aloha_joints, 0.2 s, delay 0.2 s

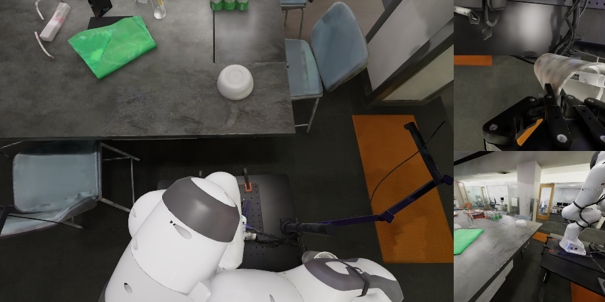R joints -90 -22 -39 -152 -3 127 -36, -199 -313 116, 23 -1 -97, 97 2 23, 10. Camera -14 -14 903, 31 -2 -95, -6 -100 0
[-1.574, -0.387, -0.679, -2.646, -0.050, 2.214, -0.637, 0.11]

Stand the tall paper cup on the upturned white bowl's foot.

[-1.469, -0.379, -0.580, -2.343, -0.001, 1.922, -0.503, 0.00]
